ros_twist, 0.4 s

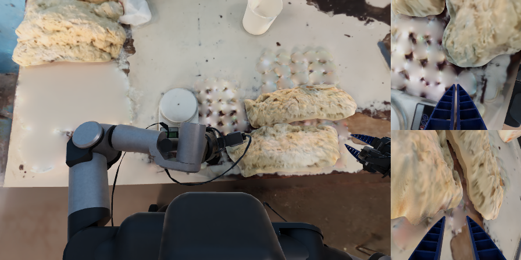R 300 -563 87, 60 33 -73, 80 -33 51, 35. L 287 -80 72, 17 -35 -92, -95 -30 -7, 3. Camera 152 6 906, 22 -1 -97, 0 -100 1

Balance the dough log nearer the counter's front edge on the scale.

right_twist: {linear: {x: -0.003, y: -0.003, z: -0.013}, angular: {x: -0.03, y: -0.01, z: 0.04}}
right_gripper: {position: 0.034}
left_twist: {linear: {x: -0.020, y: -0.026, z: -0.011}, angular: {x: 0.01, y: 0.02, z: -0.03}}
left_gripper: {position: 0.002}
